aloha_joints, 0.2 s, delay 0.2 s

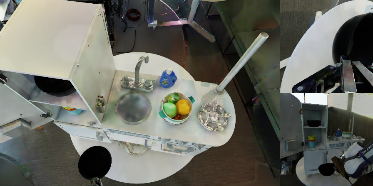R joints 5 -10 22 -158 25 183 74, 486 190 249, 54 19 -82, 78 25 57, 3. Camera 479 -10 1210, 45 0 -89, 0 -100 0
[0.091, -0.167, 0.384, -2.752, 0.441, 3.197, 1.291, 0.04]

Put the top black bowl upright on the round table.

[0.043, 0.081, 0.390, -2.727, 0.325, 3.411, 1.317, 0.00]
